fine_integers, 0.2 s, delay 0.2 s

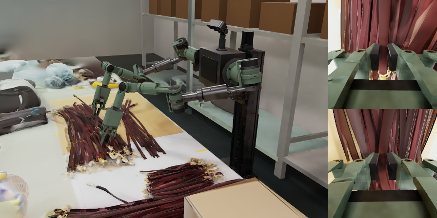R 681 -421 82, 35 1 -94, 93 6 35, 14. L 698 44 81, 36 -2 -93, -91 -21 -34, 14. Camera 931 1680 864, -32 -88 -34, -94 34 0
68065,-42145,8209,19555,20889,3606,1370,69799,4413,8064,-22520,18215,-4351,1361

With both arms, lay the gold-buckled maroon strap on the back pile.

68455,-42296,7984,19635,20808,3620,0,69830,4256,7651,-22597,18126,-4366,0
